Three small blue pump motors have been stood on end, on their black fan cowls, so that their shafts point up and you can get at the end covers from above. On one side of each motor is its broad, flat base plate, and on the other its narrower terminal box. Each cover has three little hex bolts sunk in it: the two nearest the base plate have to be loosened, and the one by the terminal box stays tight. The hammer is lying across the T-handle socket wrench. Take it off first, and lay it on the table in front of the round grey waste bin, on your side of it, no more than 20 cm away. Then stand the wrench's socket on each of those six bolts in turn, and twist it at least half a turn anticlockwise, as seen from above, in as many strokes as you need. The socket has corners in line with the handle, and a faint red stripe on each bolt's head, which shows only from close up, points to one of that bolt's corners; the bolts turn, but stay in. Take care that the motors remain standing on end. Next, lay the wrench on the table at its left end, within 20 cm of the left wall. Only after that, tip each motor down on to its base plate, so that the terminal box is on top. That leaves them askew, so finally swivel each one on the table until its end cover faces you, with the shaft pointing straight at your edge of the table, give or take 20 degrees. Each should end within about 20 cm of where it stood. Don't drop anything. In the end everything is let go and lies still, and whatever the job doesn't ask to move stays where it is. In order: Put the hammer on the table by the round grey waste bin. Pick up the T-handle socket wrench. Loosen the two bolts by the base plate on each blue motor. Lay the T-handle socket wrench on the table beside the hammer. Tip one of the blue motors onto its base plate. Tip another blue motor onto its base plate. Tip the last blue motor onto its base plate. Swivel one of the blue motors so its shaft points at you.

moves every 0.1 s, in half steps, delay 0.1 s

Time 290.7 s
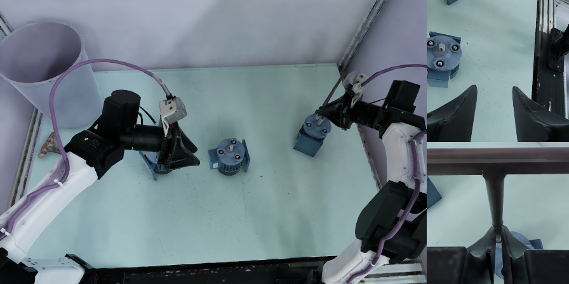C561 R579677373426532560561494579007 L496663331594533510521468408039

R490502483489530509494
R491500489491528507494
R490500497493518507494
R487506494493516507494
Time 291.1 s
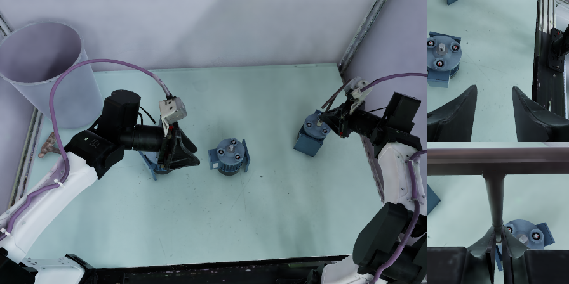C561 R580677370437533570573496568007 L496663331594533510521468408039

R485508492491514507493
R482514484489516507494
R482508484491516507494
R481506489493510505494
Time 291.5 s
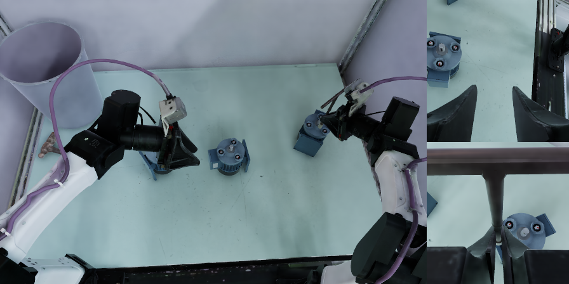C561 R580677368443535575579498561007 L496663331594533510521468408039

R482506496495506505494
R484508502495500505494
R482514502493498505494
R480514499493496505494
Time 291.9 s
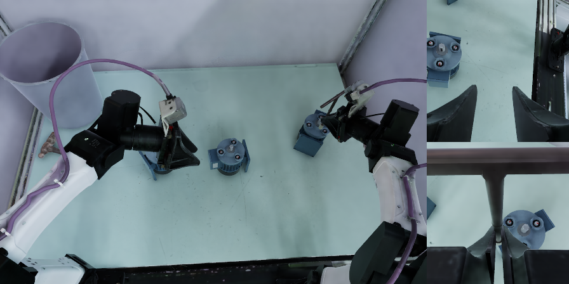C561 R581677368447535577582498557007 L496663331594533510521468408039

R480512499495496505494
R482512500495496505494
R490512499495496505494
R496508499
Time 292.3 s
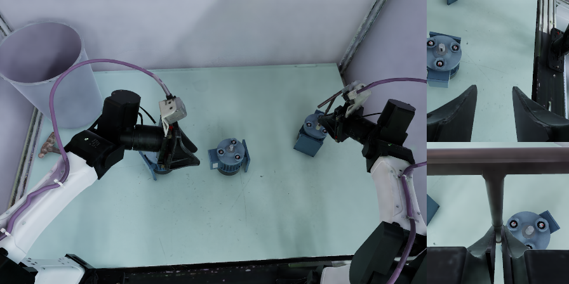C561 R579677368446535576581500558007 L496663331594533510521468408039

R498506500
R498506500
R498506500
R498506500
R498504500
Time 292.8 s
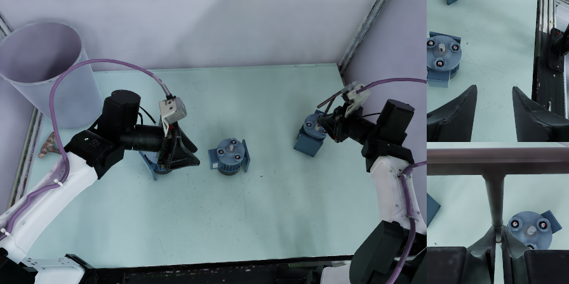C561 R578678368445535576581501559007 L496663331594533510521468408039

hold
hold
hold
hold
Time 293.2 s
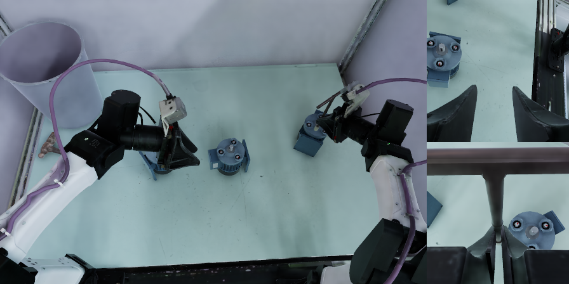C561 R578678368444535575580502559007 L496663331594533510521468408039

hold
R509492507500514500494
R516484514502526500494
R525478521502538498494
R531472528504548497494
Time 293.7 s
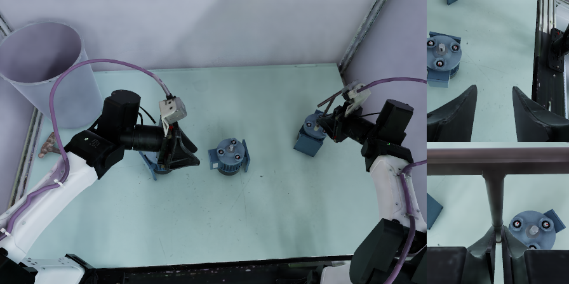C561 R579679369448536577584504555007 L496663331594533510521468408039

R529466528507554495494
R529460526511560493494
R531464526511564493494
R533470525511568493494
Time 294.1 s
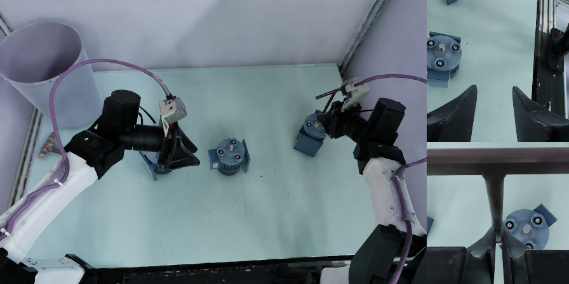C561 R579678372465538585593504537007 L496663331594533510521468408039

R537472525511570493494
R539476523511572493494
R540472521511572493494
R542468522513572494494
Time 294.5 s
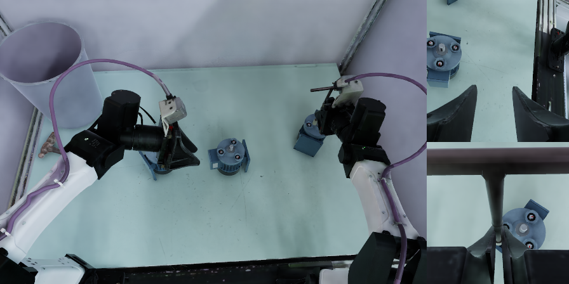C561 R579679375488541590599502512007 L496663331594533510521468408039

R542466520515572494494
R544466520515574494494
R544468522515574494494
R543468526515574494494
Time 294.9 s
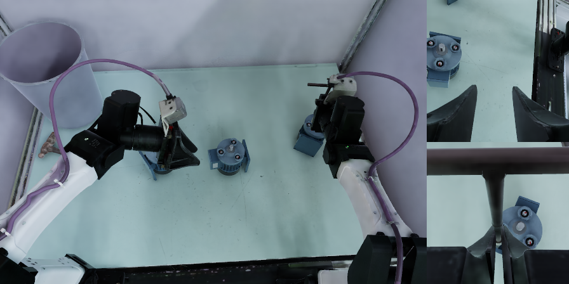C561 R579680376512542590599500487007 L496663331594533510521468408039

R542462530517574494494
R541452528521574495494
R535448525527570497494
R530450520530568500494
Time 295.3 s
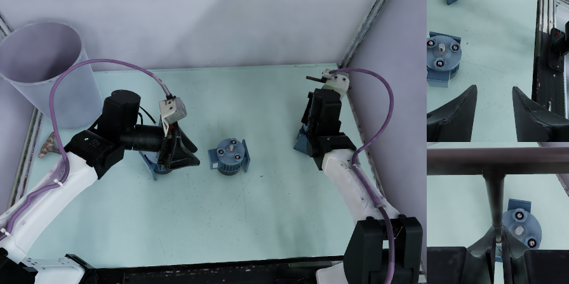C561 R580680381535539585593499463007 L496663331594533510521468408039

R525468509532558502494
R522478501534552502494
R523492491528542500494
R524506485520534499494
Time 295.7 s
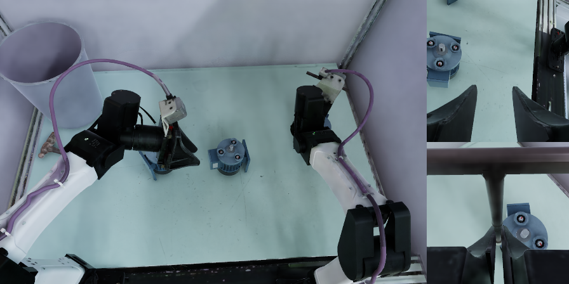C561 R579680383549533581585504447007 L496663331594533510521468408039

R525518481512526498494
R524522485505522495494
R522518489503518494494
R519514490503518494494
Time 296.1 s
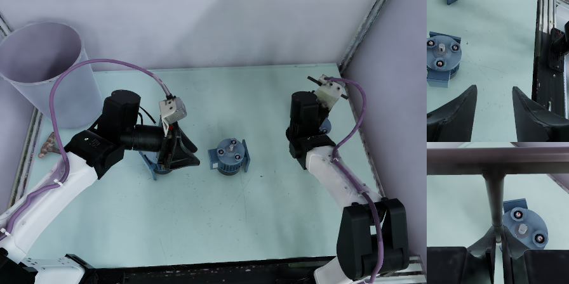C561 R580685381553533578582504443007 L496663331594533510521468408039

R517510490503516494494
R517508490503516494494
R517510490503514494494
R517512490501514494494
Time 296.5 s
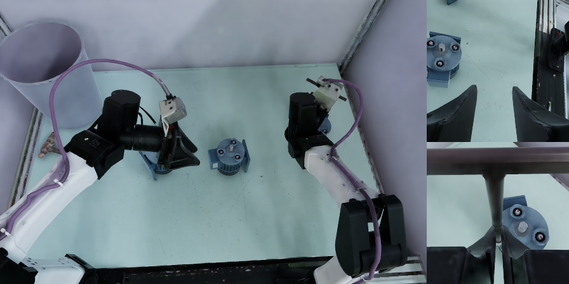C561 R580687381553535577582503443007 L496663331594533510521468408039

R518516488499514494494
R517510490501514492494
R518506488503514492494
R518500488503514492494
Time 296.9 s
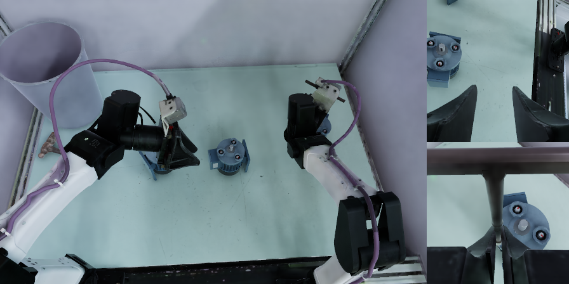C561 R580690381553536577582502442007 L496663331594533510521468408039

R517496490505514493494
R517492492505514493494
R517492492505514493494
R517494492505512495494
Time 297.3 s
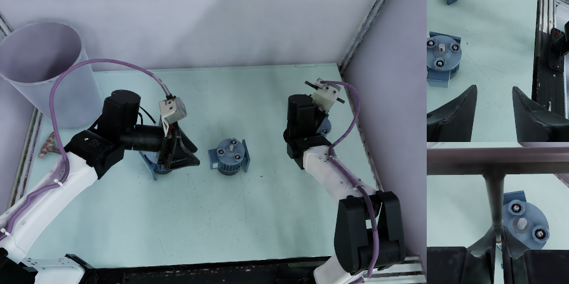C561 R581690381555535576581501441007 L496663331594533510521468408039

R515496492503510496494
R511498493503508496494
R508496497502506498494
R504498499
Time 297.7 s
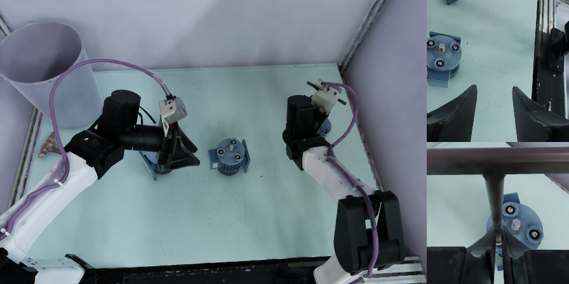C561 R583689380559533574578500438007 L496663331594533510521468408039

hold
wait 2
R496502499
R496502499
R496502499
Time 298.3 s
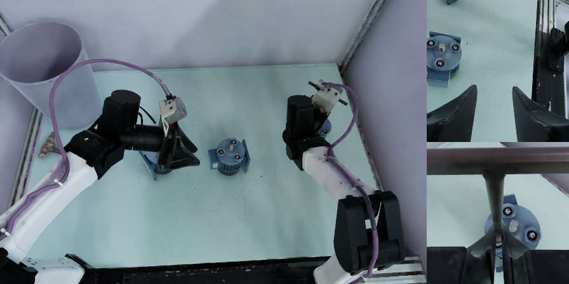C561 R583689380559532574578501437007 L496663331594533510521468408039

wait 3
R498506500498500498494
R498510500
R500514502496500497494
R500514502
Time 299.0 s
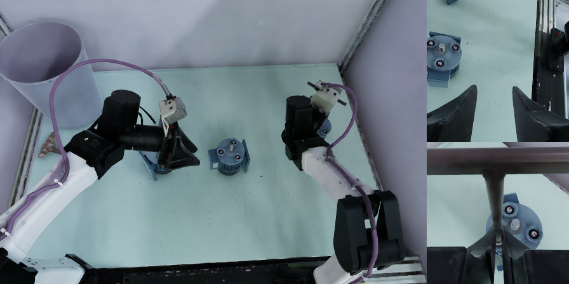C561 R582690379559533574578500438007 L496663331594533510521468408039

R502512502496502497494
R502510502
R502512502496502497494
R502516502
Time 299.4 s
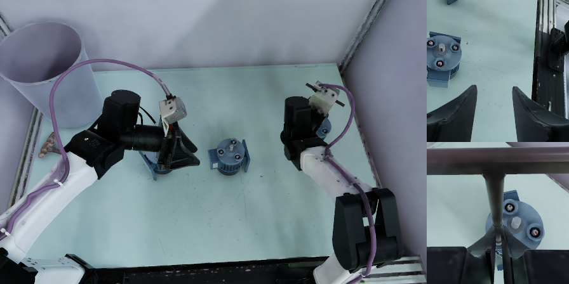C561 R582691380560533573578499437007 L496663331594533510521468408039

R504520503494500499494
R500500500500500500494
hold
hold
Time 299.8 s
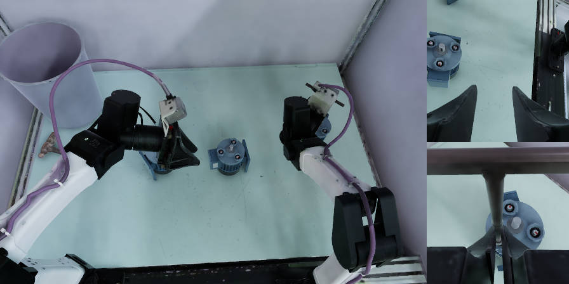C561 R582691380560532573577499437007 L496663331594533510521468408039

hold
R500492498502500500494
R500484498
R500486498
R500486498
R500486498
R500486498
R500486498
R500486498
R500486498
R500486498
R500486498
R500486500
R500488502
R499492504
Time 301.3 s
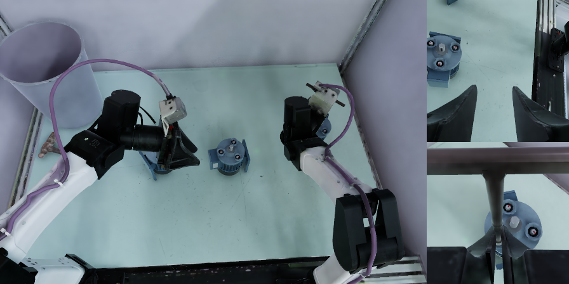C561 R582690379560532573577499437007 L496663331594533510521468408039

R499494504
R499496504
R499496504
R499496504
R499496504
R499496504
R499496504
R499496504
R499496504
R499496504
R499496504
hold
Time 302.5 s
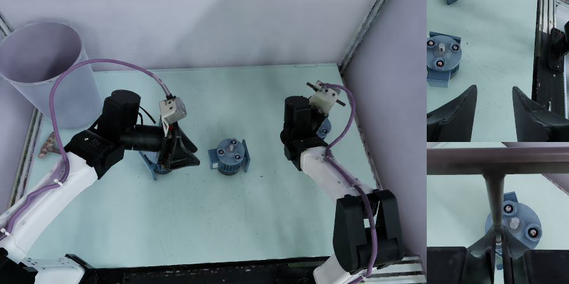C561 R582690379560532573577500437007 L496663331594533510521468408039

hold
hold
hold
R504502501
R510500499
R508500499
R506502501
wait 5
R504502499
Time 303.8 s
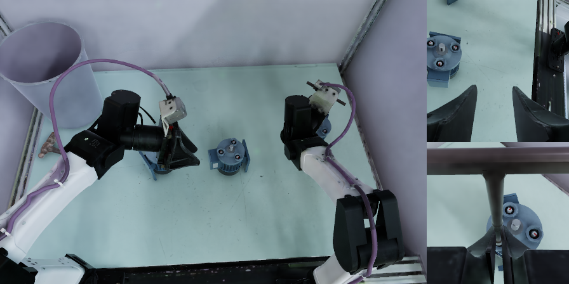C561 R582689380560532574578500437007 L496663331594533510521468408039

R504502499
R504504497
R506504497
R504504497
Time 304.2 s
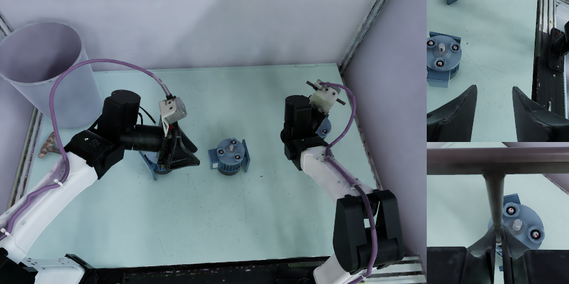C561 R582689380559532574578500437007 L496663331594533510521468408039

R504502497
R503504496
R501504496
R501504496
R501504496
R501504496
R501504496
R501504496
hold
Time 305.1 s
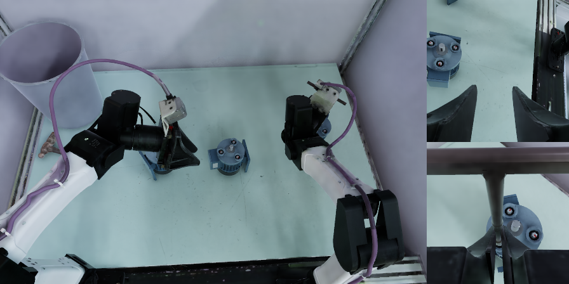C561 R582689380560532574578500437007 L496663331594533510521468408039

hold
hold
hold
hold
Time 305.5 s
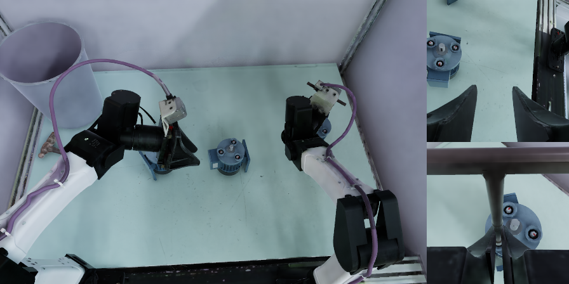C561 R582689379560532574578500437007 L496663331594533510521468408039

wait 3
R500504502498502500494
R500508502
R500512502
R500516502496502499494
R500520502
R499524504494502499494
R499528504492502499494
R499532504492502499494
R499536504490502499494
R499540504490502499494
R499544504488502498494
R499546504488502498494
R499546504488502498494
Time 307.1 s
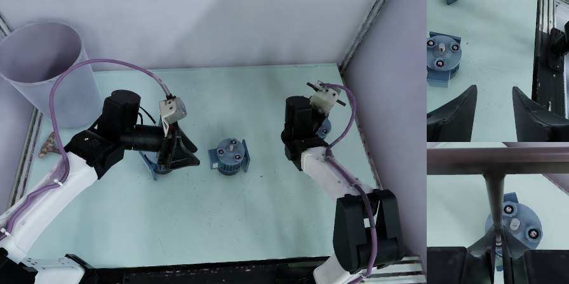C561 R582691380560533573578499437007 L496663331594533510521468408039

R499546504488502498494
R499546504488502498494
R499548504486502498494
R499548504486502498494
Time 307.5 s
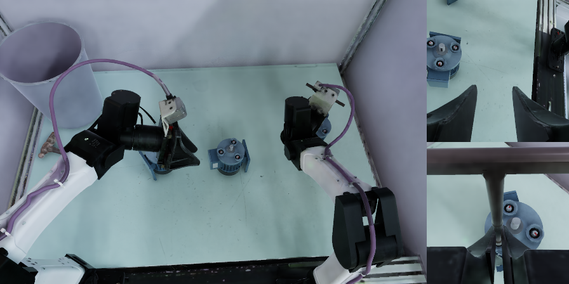C561 R582692380560533573578499437007 L496663331594533510521468408039

R498546502486502498494
R498542502488500498494
R498540502488500498494
R498540502488500498494
R498540502488500498494
R500500500500500500494
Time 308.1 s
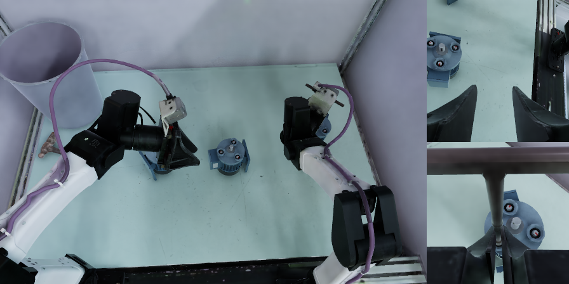C561 R582692380560533573578499437007 L496663331594533510521468408039

R500500500
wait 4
R499520492492498499494
R500538486484498498494
R495516491492490501494
R492492497498484502494
R490490503500472500494
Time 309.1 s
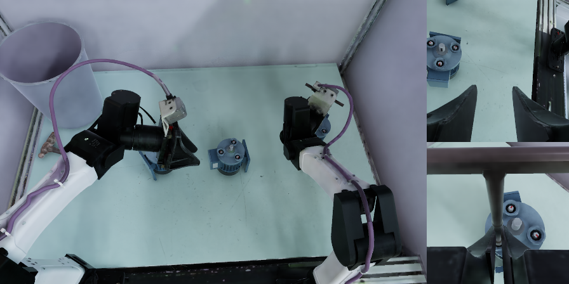C561 R582692380559533574578499438007 L496663331594533510521468408039

R487490506502462500494
R485492508502452500494
R485492508502444500493
R483488508504440499494
